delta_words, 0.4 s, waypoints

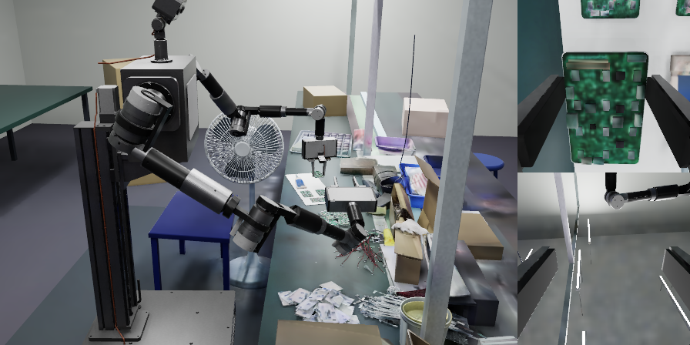R 290 623 1629, 0 -17 99, -100 -1 0, 56. L 273 813 2213, 1 100 -1, -98 1 -19, 43. Base. Camera 883, 0 34 94, 100 0 0

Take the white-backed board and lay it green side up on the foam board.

R close 1 L left 1 down 3 away 6 tipaway 1 close 11 B500500501
